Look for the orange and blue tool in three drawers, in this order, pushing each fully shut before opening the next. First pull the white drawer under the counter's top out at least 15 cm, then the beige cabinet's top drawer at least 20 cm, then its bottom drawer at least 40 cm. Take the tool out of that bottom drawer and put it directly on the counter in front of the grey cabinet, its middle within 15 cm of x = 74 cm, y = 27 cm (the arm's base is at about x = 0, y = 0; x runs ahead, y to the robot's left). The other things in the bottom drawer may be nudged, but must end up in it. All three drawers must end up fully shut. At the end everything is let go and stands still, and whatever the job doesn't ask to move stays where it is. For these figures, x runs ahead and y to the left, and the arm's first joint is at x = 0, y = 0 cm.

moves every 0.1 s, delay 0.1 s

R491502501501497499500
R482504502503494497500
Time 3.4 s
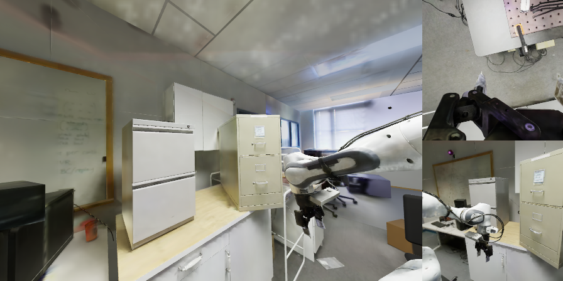C499 R611604387516598485407509464088e623510283

R468506504505490495500
R458509506508487494500
R459509506508488493500
R458511506509487493500
R458511507509486493500
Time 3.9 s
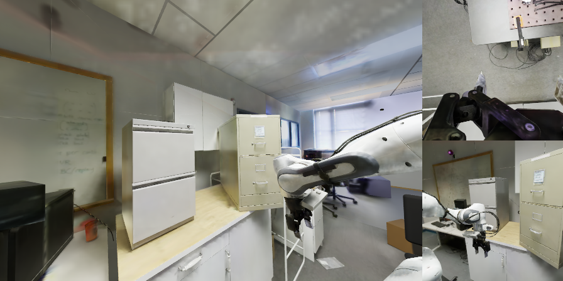C499 R599606388523597493414517452088e623510284

R460511508509487493500
R459511508510486493500
R457512509511485492500
R460511508510486493500
R458512507510486493500
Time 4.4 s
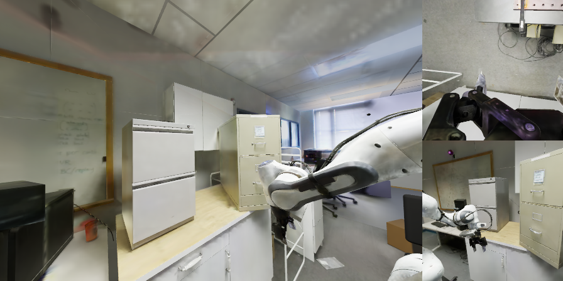C499 R583609390530595508427529438088e622508287

R457512508510485494500
R460512507510486495500
R458513506510486495500
R456514506511485495500
R459513505510486495500
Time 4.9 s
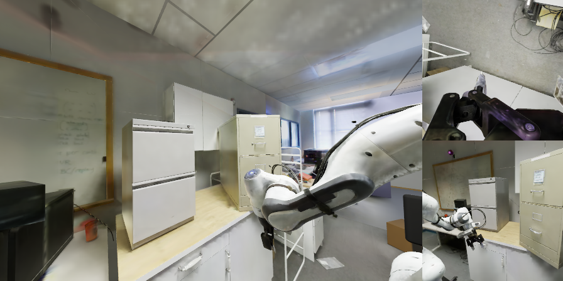C499 R567613391534591525442541429088e618506291

R457514504510485496500
R455514504511484496500
R459512504510486497500
R457513503510486497500
R454513503510484498500
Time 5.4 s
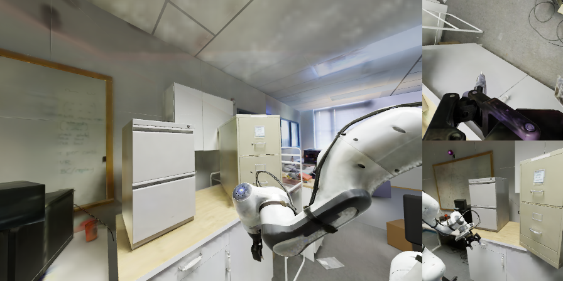C499 R553618391533584543460553425088e612505296

R458511503509486499500
R455513502509485499500
R453514502510484499500
R458512502508486499500
R456515501508485500500
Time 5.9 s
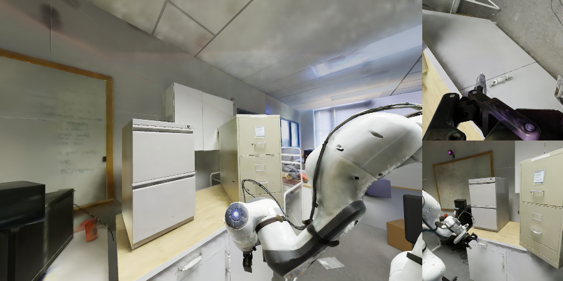C499 R539622391525577559479564426088e606504301

R454515502509484500500
R460514503508487501500
R458516500508485501500
R454517499509483501500
R461514499507486502500
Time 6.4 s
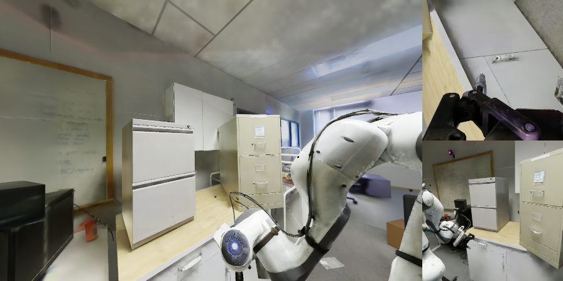C499 R525627390513568572495573432088e598504309

R459517498507485502500
R457517498509484502500
R465513500508487502500
R462515498508486502500
R457516497510484502500
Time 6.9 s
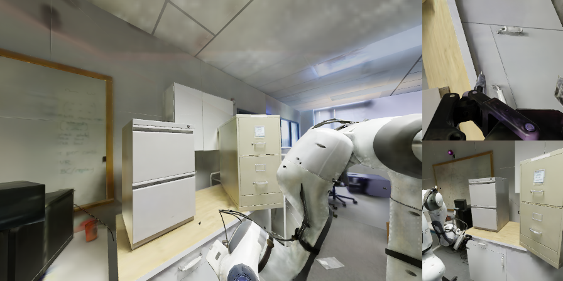C499 R513632388496561579509579440088e591505319

R464512497508487502500
R461515494508486502500
R456516494509484502500
R462513495508486503500
R460517500508487503500
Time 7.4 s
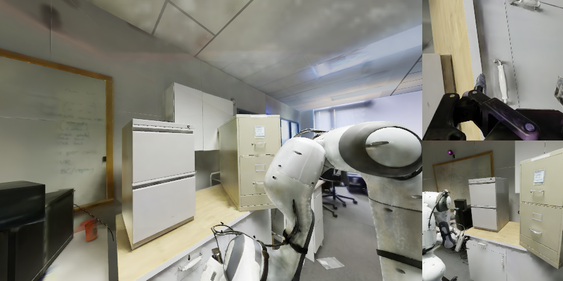C499 R501637386480551583520585452088e584508328

R458520505508487503500
R462518507507489502500
R465522514504491502500
R467522519503493502500
R474516517503496502500
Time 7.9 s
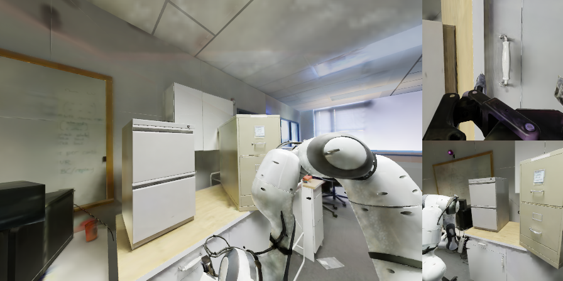C499 R489643388466544583526589463088e576514339

R477515519502498502500
R479513517502498502500
R481511518502498502500
R484509516
R486507514
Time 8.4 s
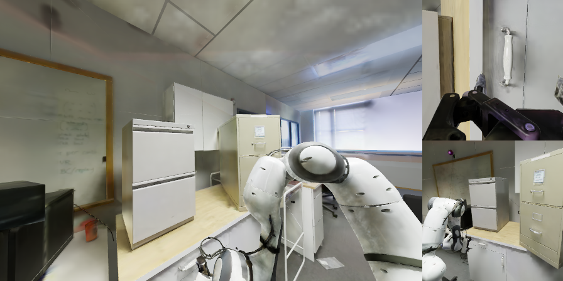C499 R483648394463543583527590465088e572520347

R487506512
R488504511
R489504511
R489504511
R490504511
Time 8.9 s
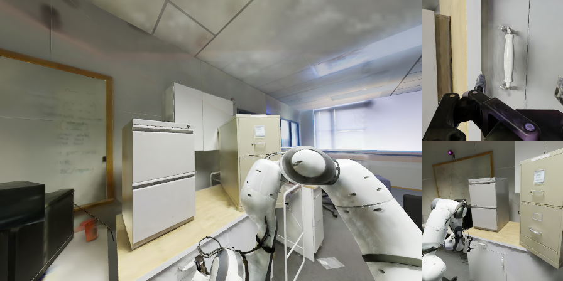C499 R481650398463543583526590465088e570523350

R490503509
R492502507
R493501505
R494500504
R494500503
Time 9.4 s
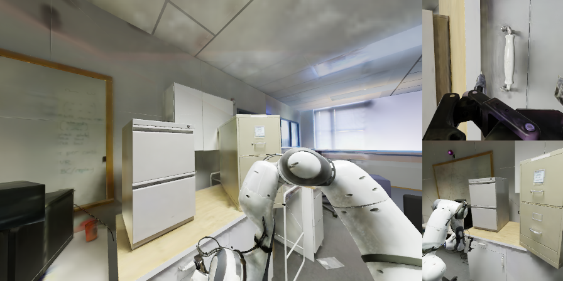C499 R480651399463543583525590465088e569524351

R494499503
R495500503
R496500502
R498500501
hold
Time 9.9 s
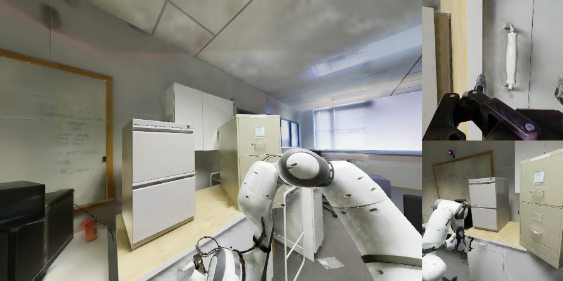C499 R479651400462542583525591466088e569525352

hold
hold
hold
R500503509500499499478
R498507517500499500478
R495513528500499500464
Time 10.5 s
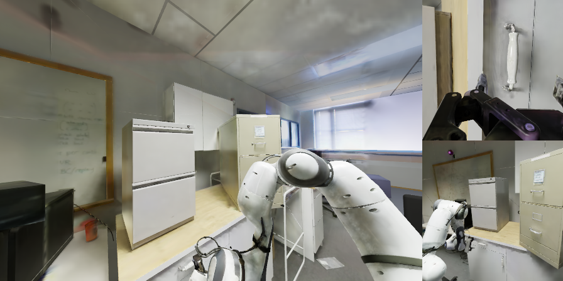C499 R478651401462541583526591467080e568525352

R491520535498499500473
R488523536497500500479
R485525535496500500488
R484524531496499499500
R484522526496499499500
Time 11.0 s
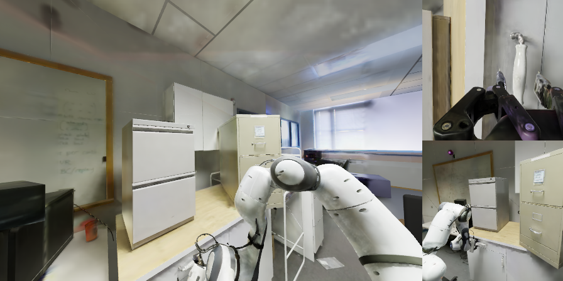C499 R476656414462538584526592470045e566531358

R486518520496499500500
R488515516496499500500
R492510509496499500460
R495507504496499500460
R497504501496499500460
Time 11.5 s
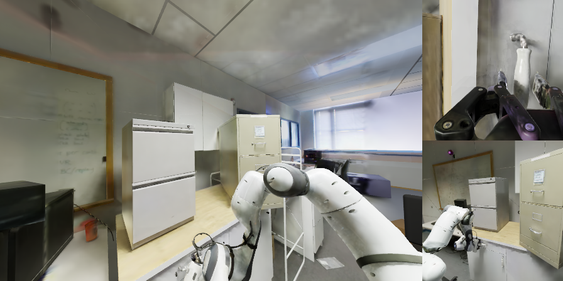C499 R473660421462539584526592470037e564537362

R498503499496499500469
R498503499496499500478
R498500500497499500487
R498500500497499500488
R498500500497499500488
R498500500497499500488
R498500500497499500490
R498500500497499500490
R498500500497499500490
R498500500497499500490
R502500494497499500490
R507500489497499500490
R517500477497499500490
R526500465497499500490
R530500460497499500490
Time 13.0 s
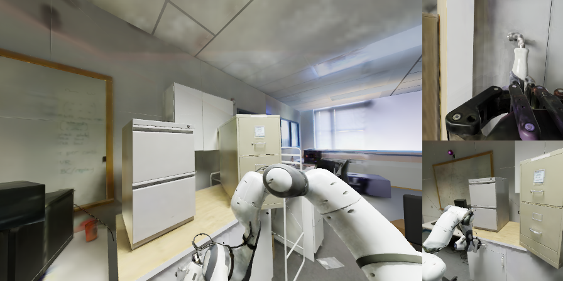C499 R473661421462539584527591469012e564537362

R538500452497499500490
R542500447497500500490
R545500443
R539500450
R540499449
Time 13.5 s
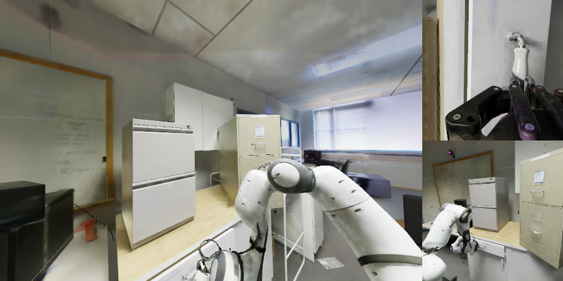C499 R481661410461540583527591469012e566532359

R541499448
R543499445
R538499451
R539499450
R540499449
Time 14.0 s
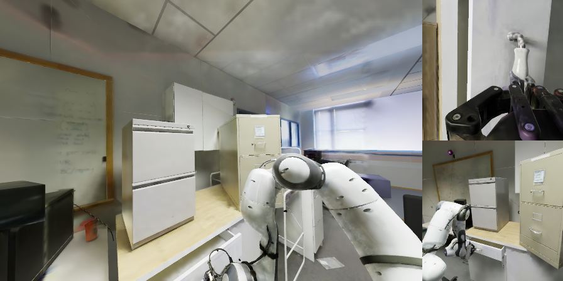C499 R491661398461540583527591469012e567528354

R538499451
R538499452
R537499453
R530499461
R524499468
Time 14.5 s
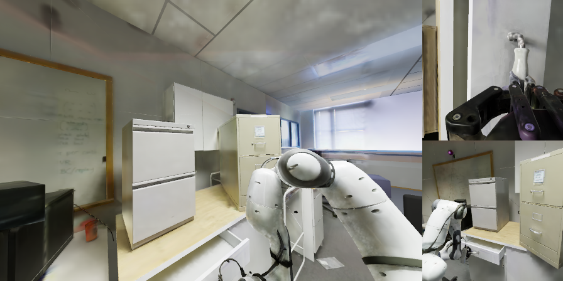C499 R499661387461540583527591469012e567524350

R514499481
R505499491
R494499504
R485499516
R480499521
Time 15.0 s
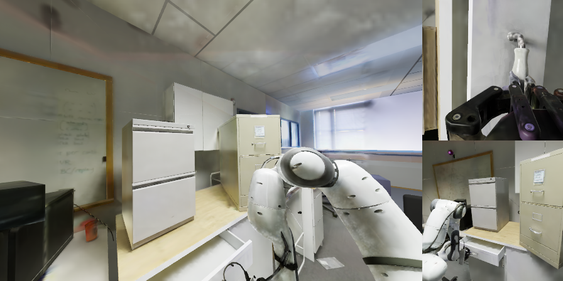C499 R502661385461540583527591468012e567524348

R472499532
R466499539
R462499544
R467499537
R466499538
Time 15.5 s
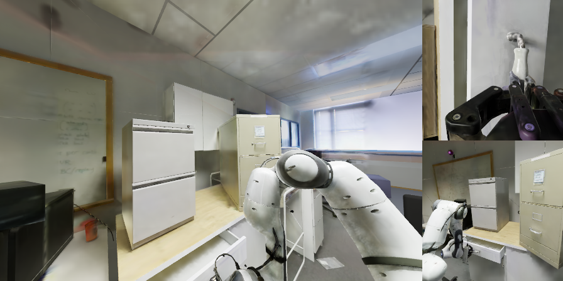C499 R494661394462541583527591468012e567525351

R466499539
R463499542
R470499534
R469499535
R468499536
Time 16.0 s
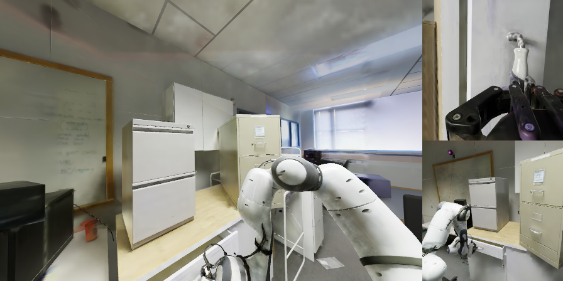C499 R485662406462541583527591468012e566530356

R469499535
R470499533
R474499529
R477499524
R481499520
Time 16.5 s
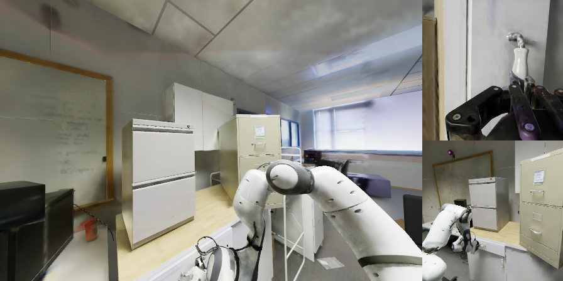C499 R477662415462541583527591468012e564534359

R483499517
R485500515
R487500513
R488500512
R488500511
